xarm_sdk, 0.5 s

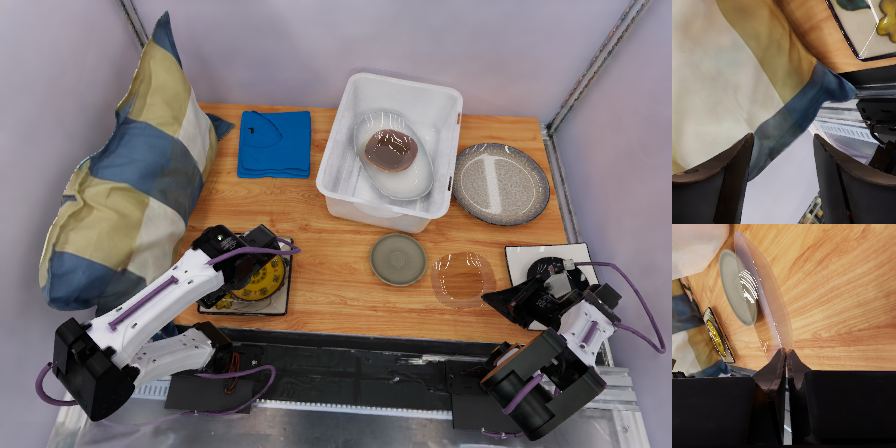R 166 -300 79, 63 49 -61, -35 -52 -78, 3. L 124 349 169, 27 59 -76, -55 -56 -63, 50. Camera -142 33 959, 47 2 -88, 6 -100 1
right.set_servo_cartesian([166.1, -300.3, 79.0, -127.8, -8.9, -45.6])
right.set_gripper_position(34)
left.set_servo_cartesian([123.6, 348.7, 168.8, -140.5, 9.9, -36.4])
left.set_gripper_position(485)

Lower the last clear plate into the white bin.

right.set_servo_cartesian([175.0, -302.3, 134.2, -128.8, -9.5, -48.1])
right.set_gripper_position(0)
left.set_servo_cartesian([123.6, 348.8, 168.8, -140.5, 9.9, -36.4])
left.set_gripper_position(489)
